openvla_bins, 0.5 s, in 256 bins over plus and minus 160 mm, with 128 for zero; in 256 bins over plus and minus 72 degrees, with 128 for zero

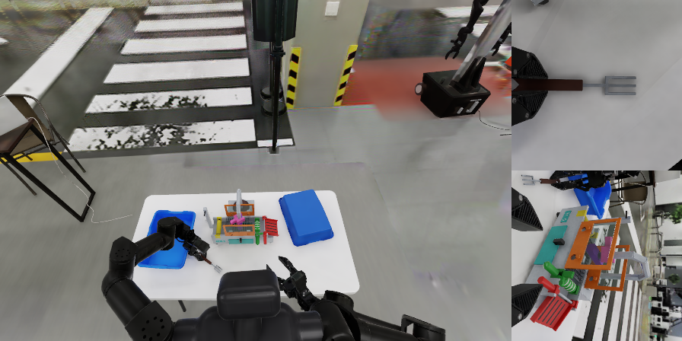R 79 404 1085, -53 -40 75, 83 -45 34, 59. L -279 454 1302, 22 72 65, -57 64 -51, 13. Camera 1304, -2 -64 -77

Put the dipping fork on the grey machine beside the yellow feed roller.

128 128 128 128 128 128 146 128 122 120 128 128 129 0
